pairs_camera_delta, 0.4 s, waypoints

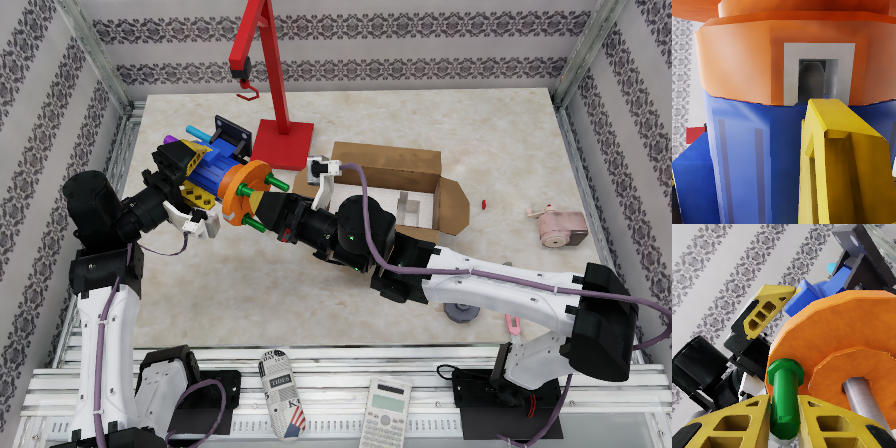R -115 -37 708, -87 -43 25, 27 -1 96, 12. L -217 -87 773, 65 -59 48, -7 58 81, 86. Camera 956, -2 -49 -87

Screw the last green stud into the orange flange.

R: position x=+3 y=+1 z=-3 rotation rx=-46.4 ry=-23.6 rz=+12.6 grip=-12 | L: position x=+1 y=+1 z=-1 rotation rx=-0.4 ry=+0.7 rz=-0.1 grip=-40
